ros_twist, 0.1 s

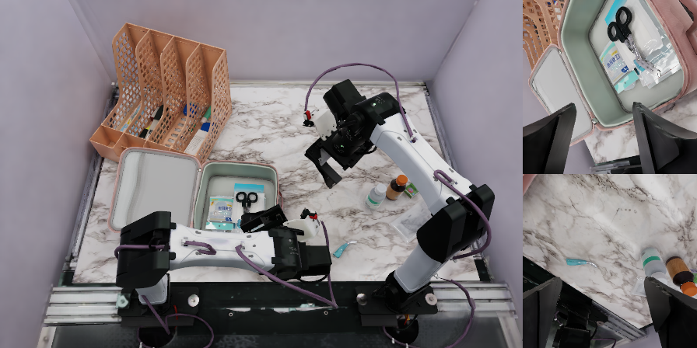R 278 -151 207, 17 18 -97, 73 -69 0, 86. L 152 61 154, 81 13 -57, -47 -45 -76, 61. Camera -172 50 968, 50 -1 -87, -1 -100 1

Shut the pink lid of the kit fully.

right_twist: {linear: {x: 0.000, y: 0.000, z: 0.000}, angular: {x: 0.00, y: 0.00, z: 0.00}}
right_gripper: {position: 0.086}
left_twist: {linear: {x: 0.007, y: -0.012, z: 0.006}, angular: {x: -0.03, y: -0.05, z: 0.00}}
left_gripper: {position: 0.062}
